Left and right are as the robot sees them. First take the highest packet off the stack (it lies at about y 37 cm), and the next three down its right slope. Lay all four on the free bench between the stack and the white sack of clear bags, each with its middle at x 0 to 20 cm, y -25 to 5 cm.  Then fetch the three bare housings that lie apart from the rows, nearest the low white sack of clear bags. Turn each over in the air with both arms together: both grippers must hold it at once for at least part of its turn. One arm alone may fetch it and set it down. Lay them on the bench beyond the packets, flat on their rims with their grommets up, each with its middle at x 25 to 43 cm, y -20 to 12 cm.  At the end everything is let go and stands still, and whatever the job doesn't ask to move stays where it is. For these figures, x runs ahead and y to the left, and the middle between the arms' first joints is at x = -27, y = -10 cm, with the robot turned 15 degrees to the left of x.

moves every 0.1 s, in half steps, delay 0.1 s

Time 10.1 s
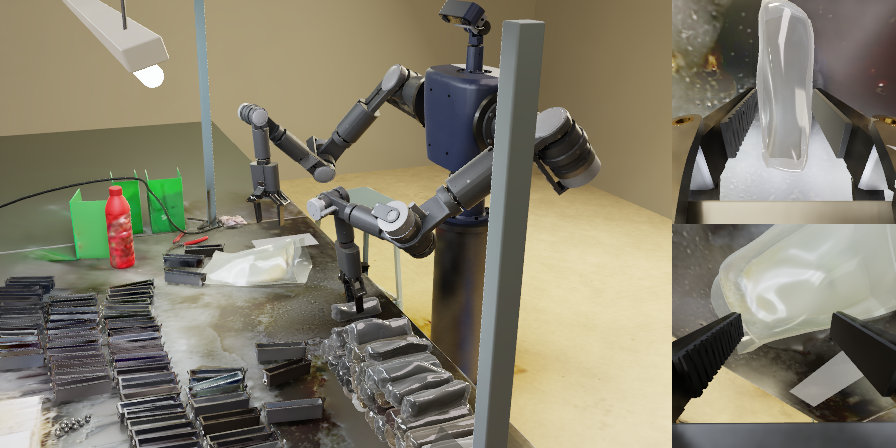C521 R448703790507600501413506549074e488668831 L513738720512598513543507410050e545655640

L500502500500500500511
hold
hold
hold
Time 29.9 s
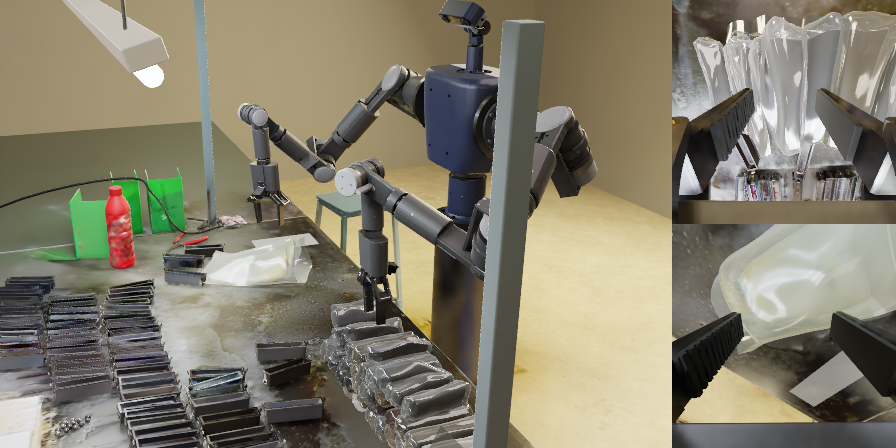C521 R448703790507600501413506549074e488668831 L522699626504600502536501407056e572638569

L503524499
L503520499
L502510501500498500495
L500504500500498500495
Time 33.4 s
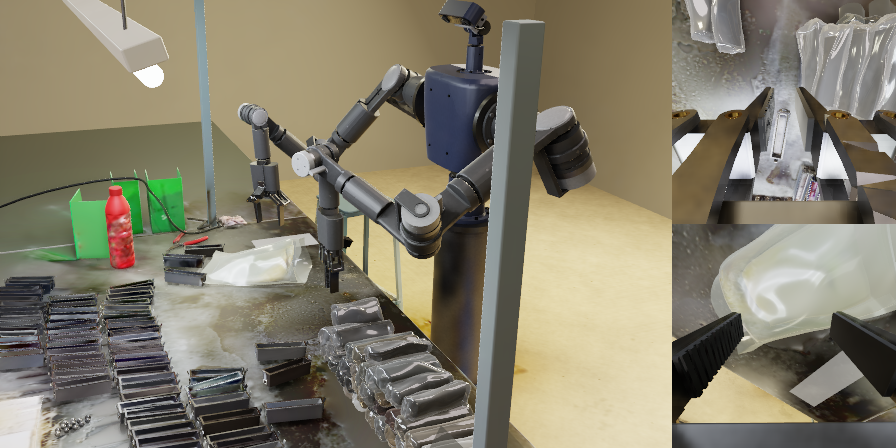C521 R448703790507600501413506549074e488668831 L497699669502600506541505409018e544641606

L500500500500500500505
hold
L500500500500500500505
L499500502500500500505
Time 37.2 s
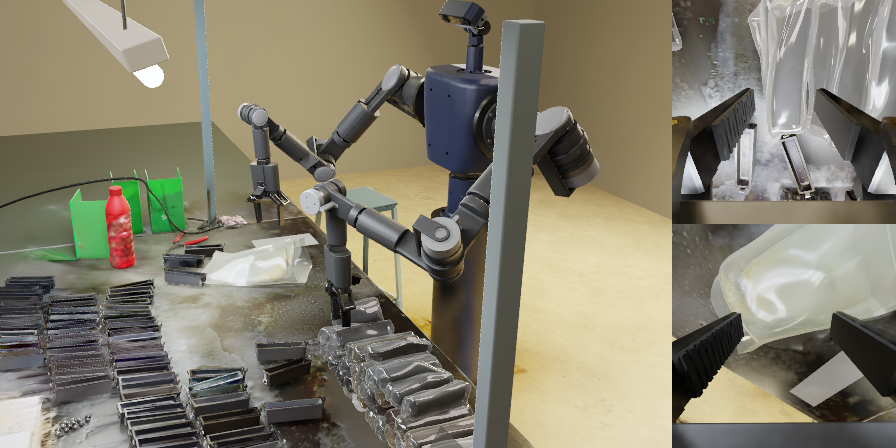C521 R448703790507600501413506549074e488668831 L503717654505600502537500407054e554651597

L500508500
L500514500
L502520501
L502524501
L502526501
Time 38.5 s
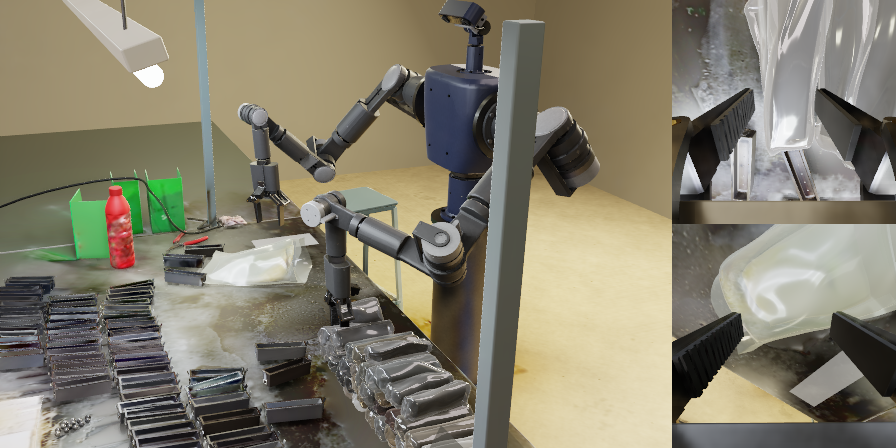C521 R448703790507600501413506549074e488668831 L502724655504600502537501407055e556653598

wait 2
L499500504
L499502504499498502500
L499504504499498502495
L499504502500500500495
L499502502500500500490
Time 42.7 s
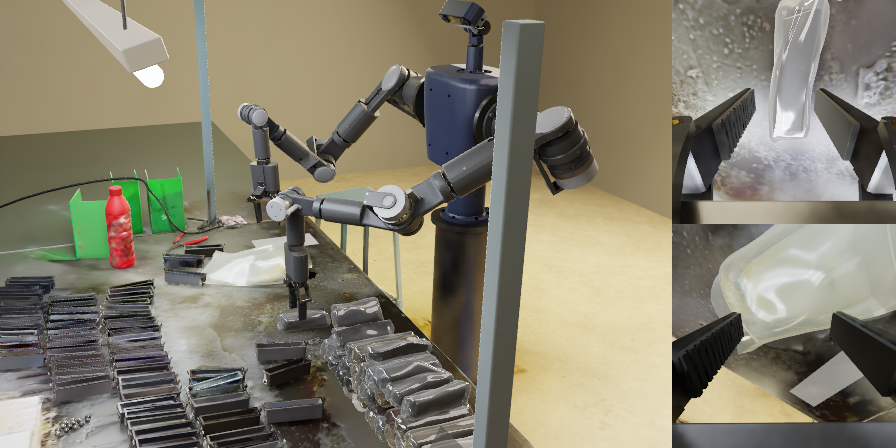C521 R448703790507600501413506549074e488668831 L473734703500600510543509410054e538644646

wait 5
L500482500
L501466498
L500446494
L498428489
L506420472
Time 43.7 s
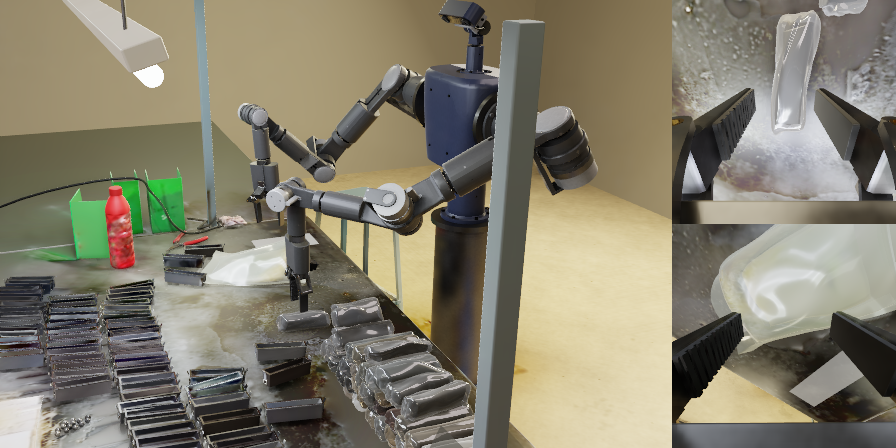C521 R448703790507600501413506549074e488668831 L475726702500600510543509410054e538643643

L515418459498500499500
L527430433496502500500
L539440416
L551452402497502501500
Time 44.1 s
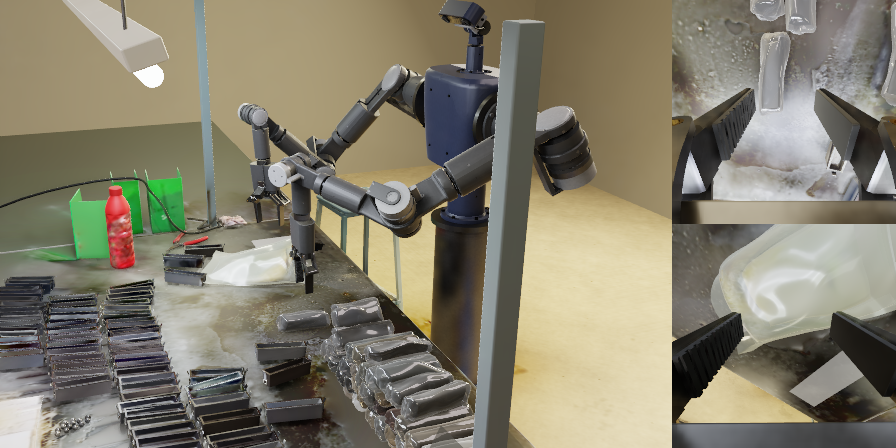C521 R448703790507600501413506549074e488668831 L480709693501600509542508410054e537641631

L558460394496502499500
L560464390496502499500
L561464388496504500500
L562464389
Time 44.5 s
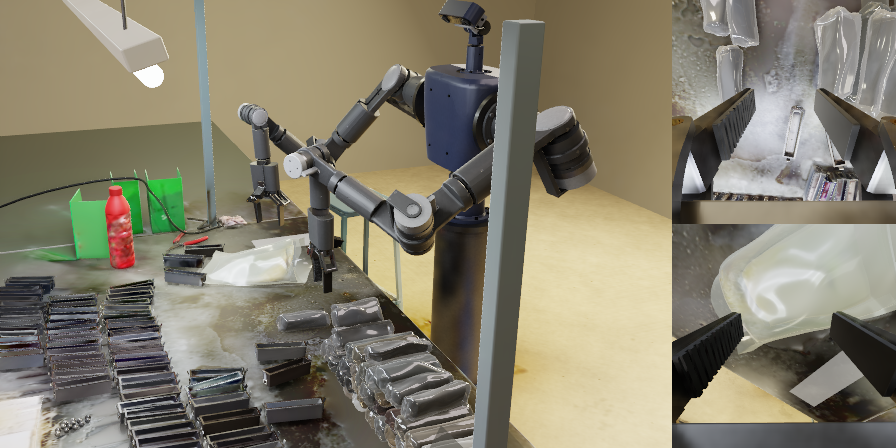C521 R448703790507600501413506549074e488668831 L493700672502600506540505408054e543642611

L562462391496502499500
L561462388494502498500
L561460388
L555470403496502500500
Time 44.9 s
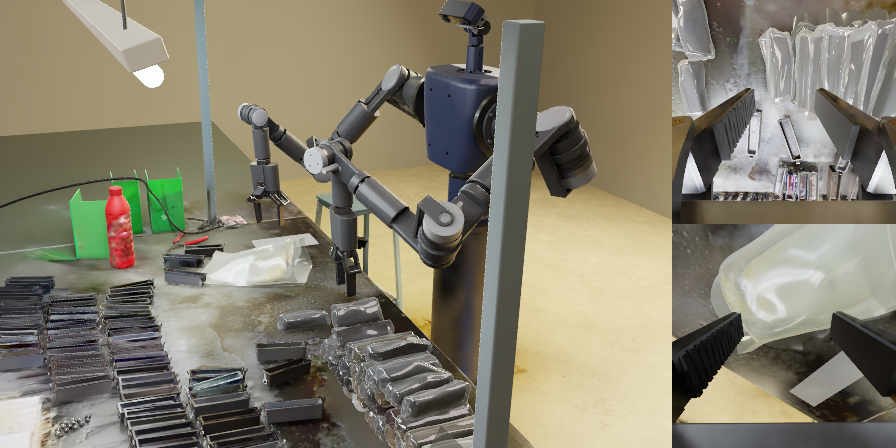C521 R448703790507600501413506549074e488668831 L507692650504600504538503407054e552641592

L550482412
L534498438
L525512456498500499500
L515520478
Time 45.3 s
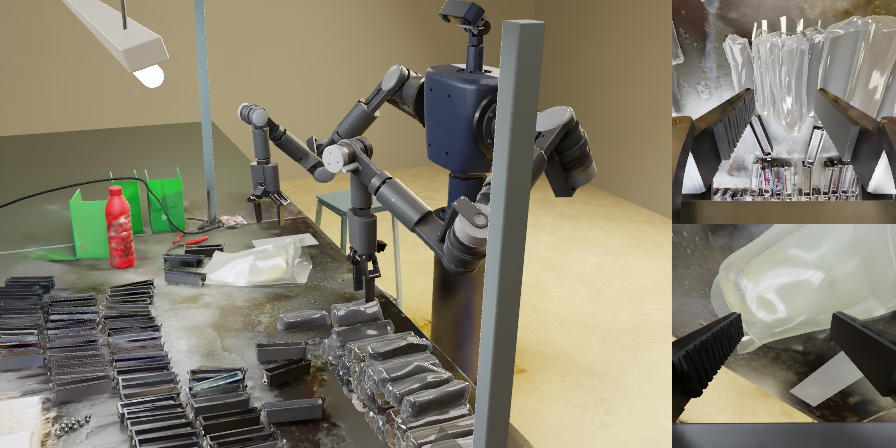C521 R448703790507600501413506549074e488668831 L516689634504600502537500407054e561639579

L504524495
L503516499
L503504499
hold
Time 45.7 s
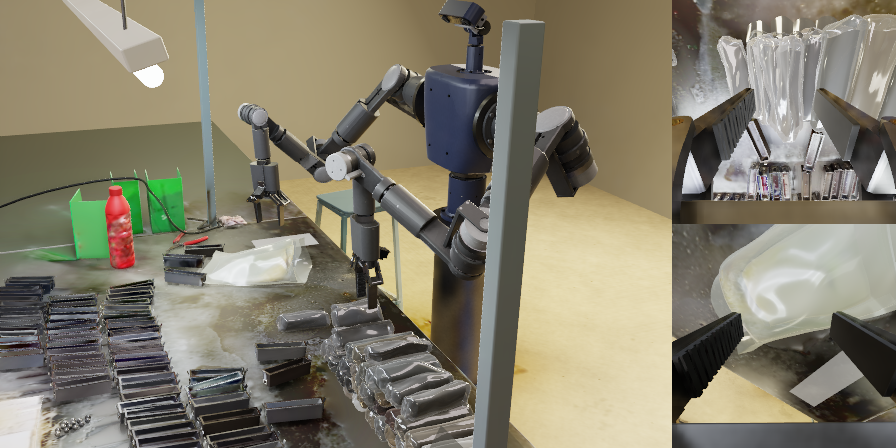C521 R448703790507600501413506549074e488668831 L517692633504600502537501407054e564641578

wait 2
L509512503500498500500
L519524505
L528532506500496500495
L531538507498494499495
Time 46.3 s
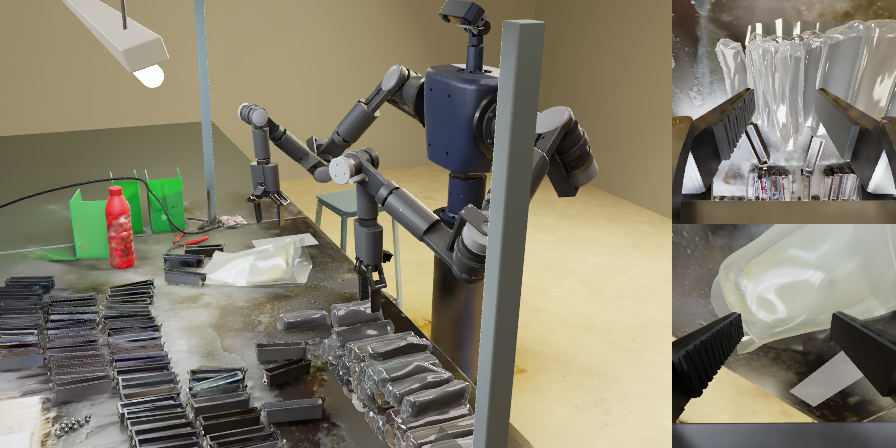C521 R448703790507600501413506549074e488668831 L520695633503600502538501407054e566642577

L528540506499498497493
L521538506e521500484
L512534502e517492483
L506532496
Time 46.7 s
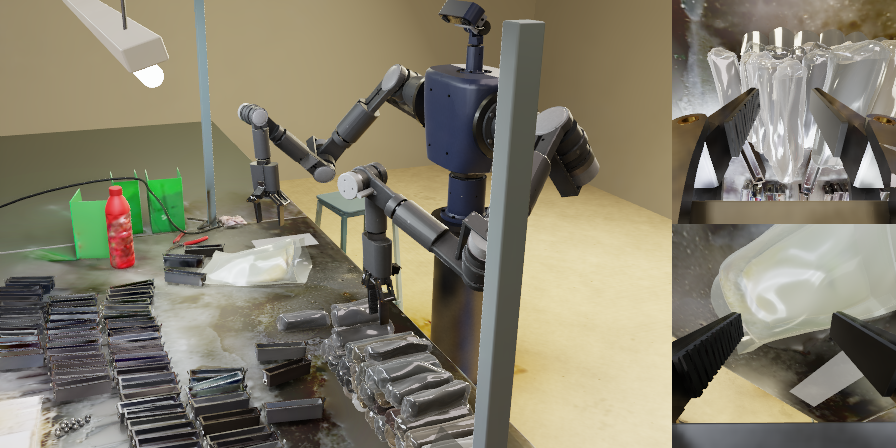C521 R448703790507600501413506549074e488668831 L524703635504600502539500408046e570645576

L503526499
L504520500
L503510499500498500495e503490491
L502502501500498500495e502486490
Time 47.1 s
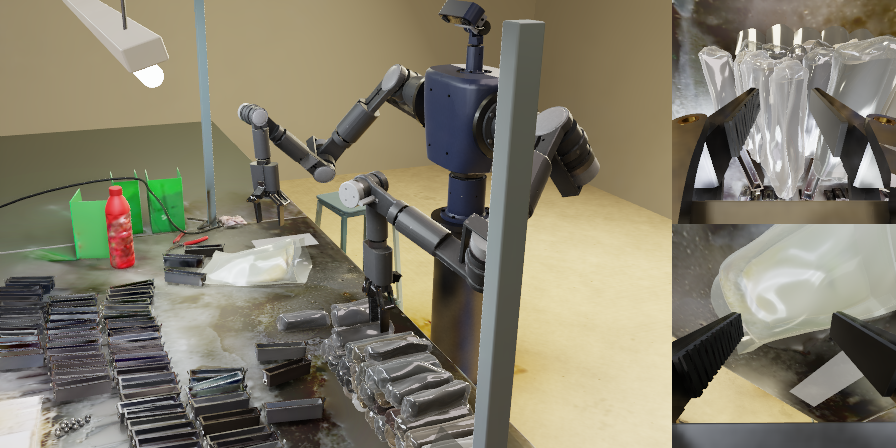C521 R448703790507600501413506549074e488668831 L525708635504600502539500408045e571646575

L501500498500500500493
L498500499500500500493
L501500498500500500493
L500500500500500500493
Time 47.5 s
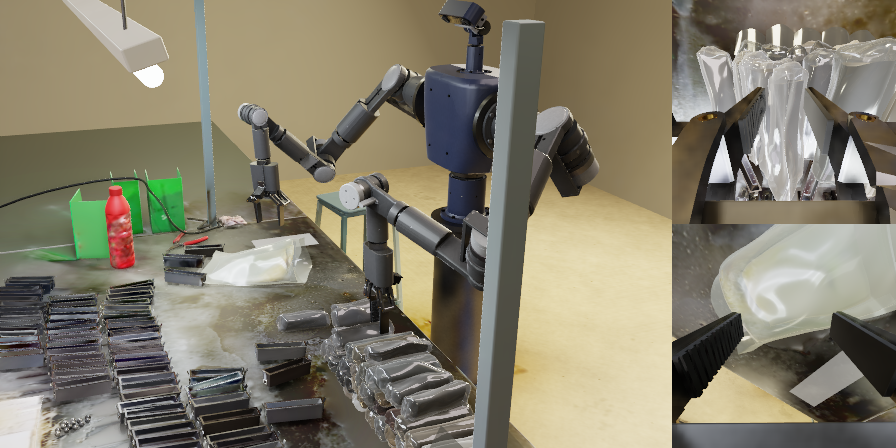C521 R448703790507600501413506549074e488668831 L525708635504600502540500408034e571644574

L500500500500500500493
L500500500500500500494
L500500500500500500495
L500500500500500500495
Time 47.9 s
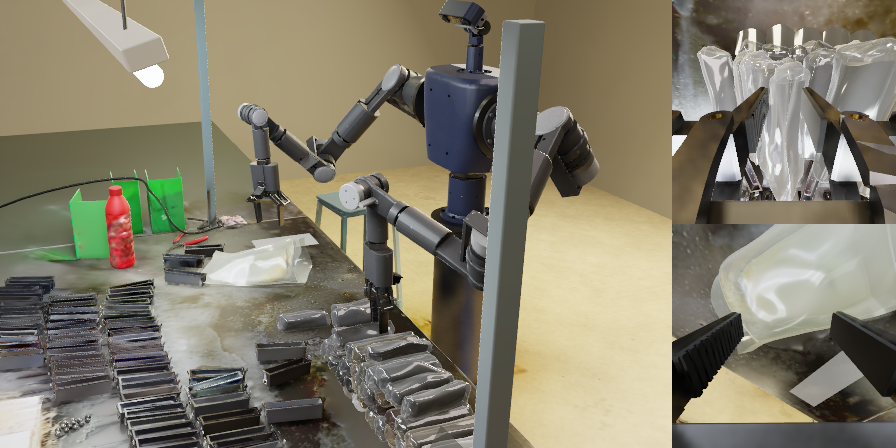C521 R448703790507600501413506549074e488668831 L525708635504600502540500408030e572644574

L500500500500500500507
hold
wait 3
L509500503501500498500
L516498508502500494500
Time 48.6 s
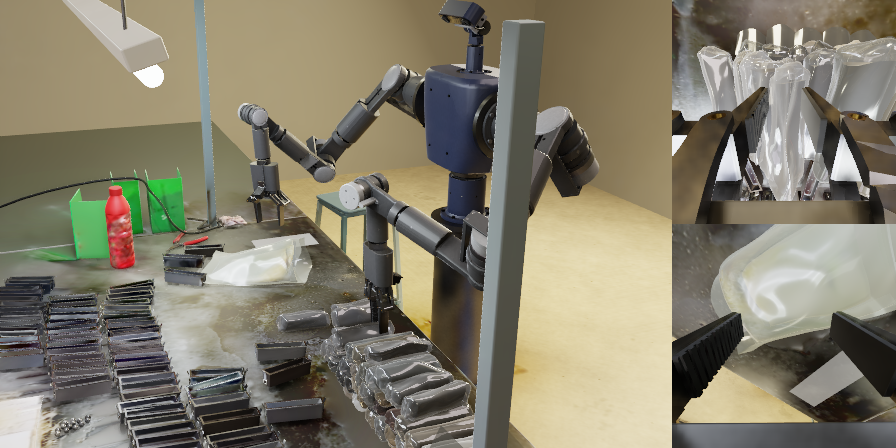C521 R448703790507600501413506549074e488668831 L525708635504600502540500408030e572644574

L524498511503500491500
L529500513505500491500
L533500514505500491507e501486492
L536500513504500489500e499484491
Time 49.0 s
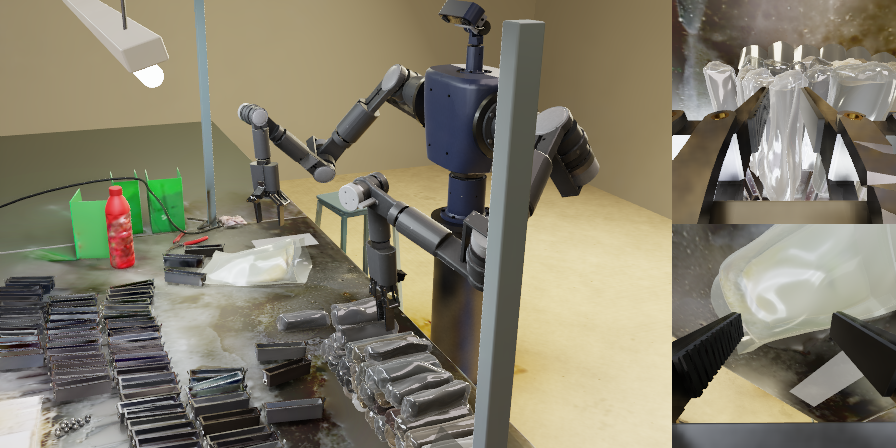C521 R448703790507600501413506549074e488668831 L530707637509599505540501408028e572645574

L525498507502500490500
L521500508503500492500
L511500504501500496522
L504502500500500500523
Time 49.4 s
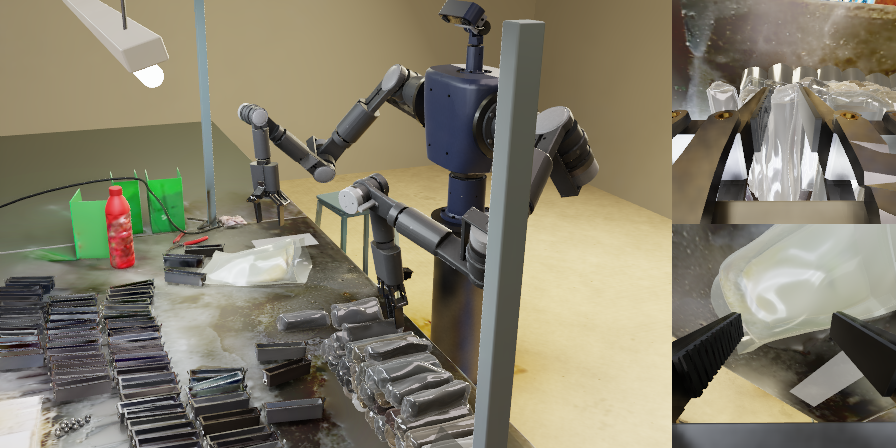C521 R448703790507600501413506549074e488668831 L535707639515599507540500408029e572643573

L502500501500500500516
hold
hold
hold
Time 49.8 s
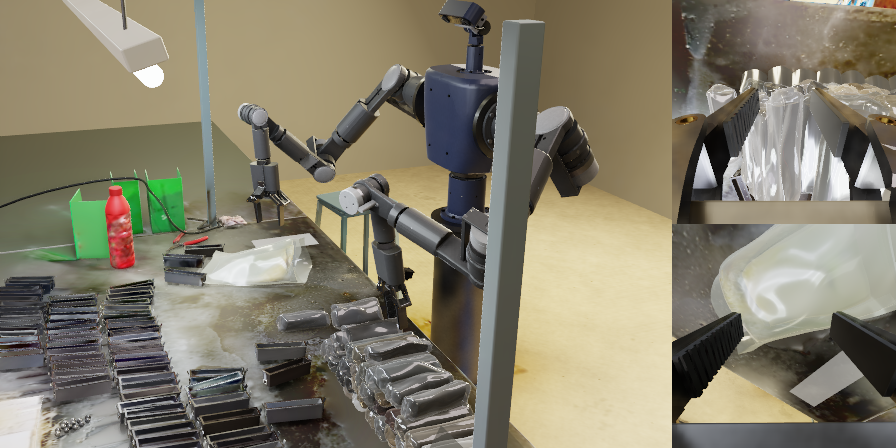C521 R448703790507600501413506549074e488668831 L536707639516598507540500408047e572643573

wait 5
L500508500500500500505
L499514502500500500505
L500514500
L500516500
L500510500500500500491e500492494
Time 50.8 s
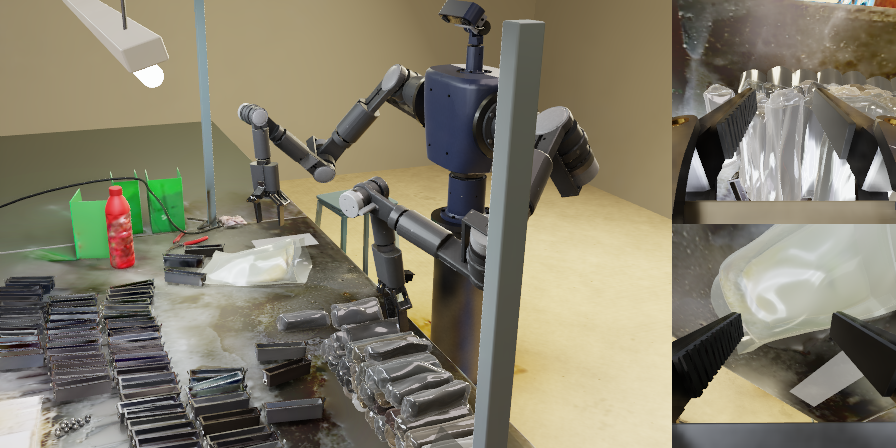C521 R448703790507600501413506549074e488668831 L536709639516598507540500409053e572644573

L500506500500500500491e500490494
L498508499500500500491
L506514502501504498491
L500508500500502500495
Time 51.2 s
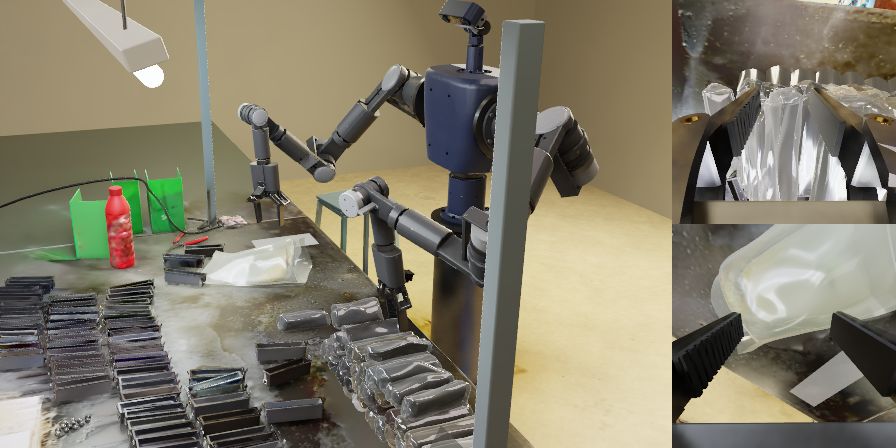C521 R448703790507600501413506549074e488668831 L536709638517598507541500409044e572642572

L499510502500500500491
L499510504500502500491
L503510510502502501491
L500500500500500500491
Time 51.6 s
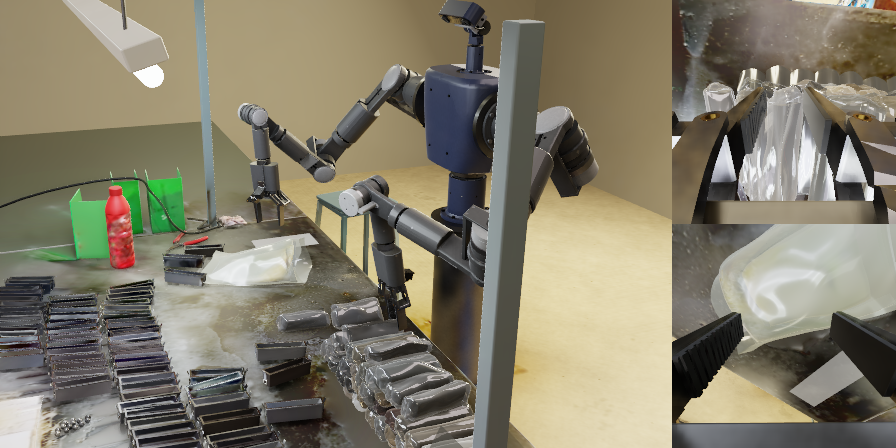C521 R448703790507600501413506549074e488668831 L535708638516598508541500409032e572642572

L500500500500500500491
L506508502501502498493
L502502501500500500494
L500502500500500500495
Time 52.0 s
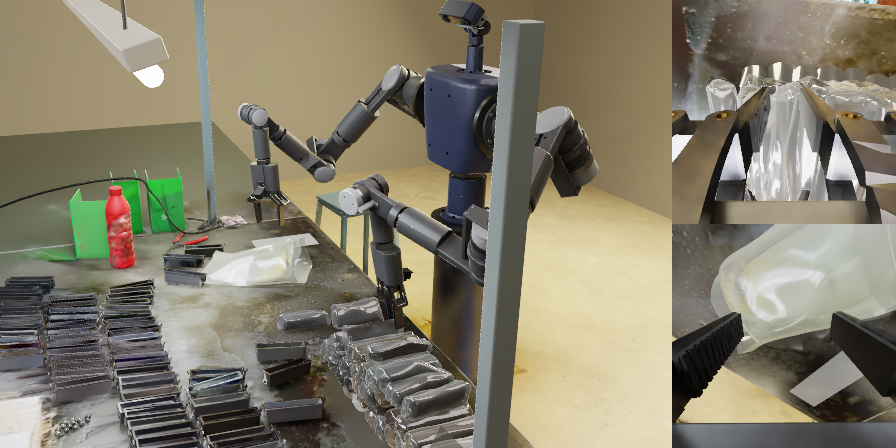C521 R448703790507600501413506549074e488668831 L534707638515599508542501409027e572642572

L500500500500500500505
L506500502
L509502503501502498500
L515502506
L519502507501502496500
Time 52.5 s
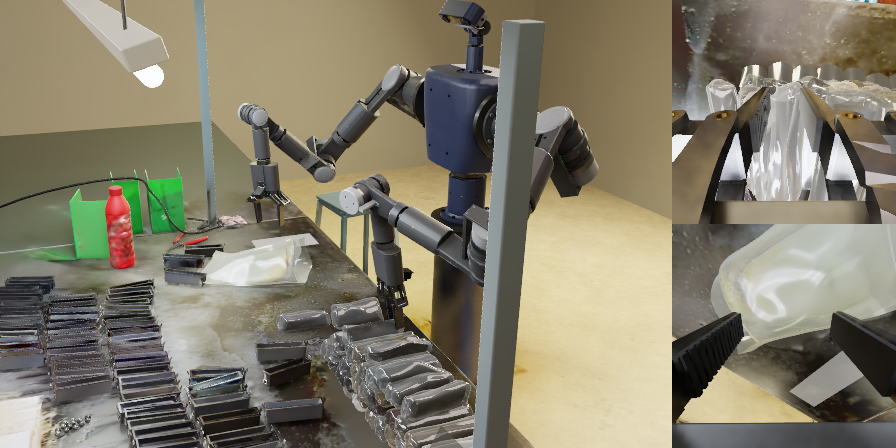C521 R448703790507600501413506549074e488668831 L535707638514599508542501409027e572642572

L521504508
L500500500500500500500
L500500500500500500500
L506510500
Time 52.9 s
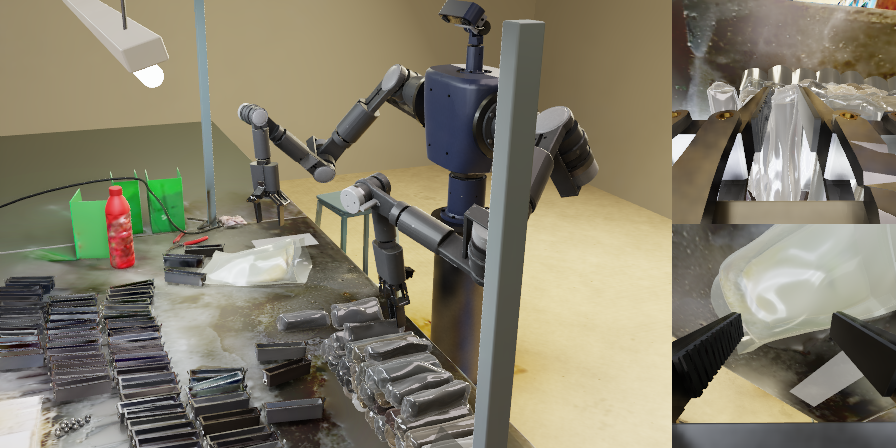C521 R448703790507600501413506549074e488668831 L536707639515599508542501409025e572641571

L494502498500500500505
L500500500
L491498497
L491500497
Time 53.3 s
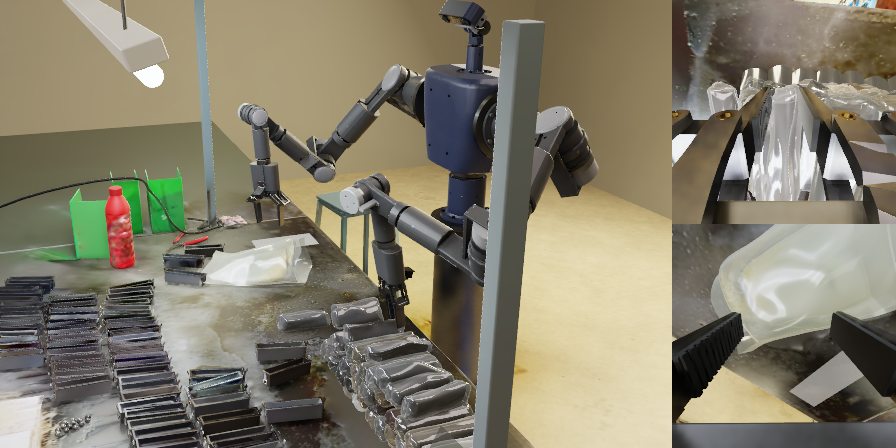C521 R448703790507600501413506549074e488668831 L535707639516598508542501409025e572642572

L496500499
hold
hold
L496500499500500500518
